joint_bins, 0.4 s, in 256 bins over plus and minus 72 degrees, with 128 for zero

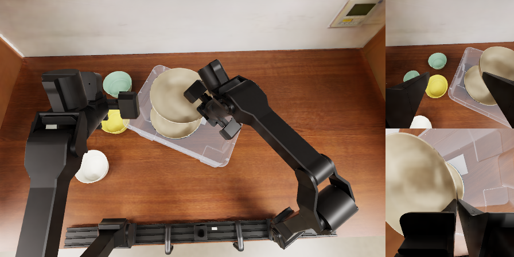R joints 31 101 91 -57 -5 76, 347 -19 196, 29 27 -92, -63 -67 -39, 1. L joints -1 70 74 -44 0 1, 354 241 315, 77 -1 -64, -3 -100 -2, 85. Camera 66 28 794, 36 -1 -93, -3 -100 0

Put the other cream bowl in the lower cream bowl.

135 145 116 147 136 130 0 128 128 128 128 128 128 253
